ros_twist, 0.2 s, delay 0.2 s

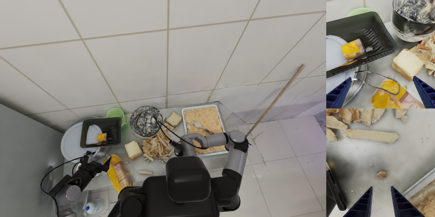R 236 -89 54, 3 4 -100, 76 -65 0, 32. L 241 418 239, 74 -31 -59, -37 -93 3, 103. Camera 56 55 1244, 42 -2 -91, -8 -100 -1

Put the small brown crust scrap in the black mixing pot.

right_twist: {linear: {x: 0.001, y: 0.003, z: -0.141}, angular: {x: 0.00, y: 0.00, z: 0.01}}
right_gripper: {position: 0.032}
left_twist: {linear: {x: 0.000, y: 0.000, z: 0.000}, angular: {x: 0.00, y: 0.00, z: 0.00}}
left_gripper: {position: 0.103}
